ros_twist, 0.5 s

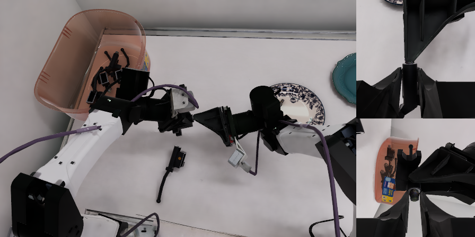R 317 84 165, -19 97 -12, -20 8 98, 14. L 320 117 171, 18 -79 -58, -98 -17 -7, 22. Camera 2 3 876, 40 18 -90, 7 -98 -16

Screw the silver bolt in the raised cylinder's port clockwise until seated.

right_twist: {linear: {x: 0.002, y: 0.002, z: 0.003}, angular: {x: -0.29, y: 1.53, z: -0.16}}
right_gripper: {position: 0.000}
left_twist: {linear: {x: 0.001, y: 0.001, z: 0.001}, angular: {x: 0.00, y: 0.00, z: 0.00}}
left_gripper: {position: 0.000}
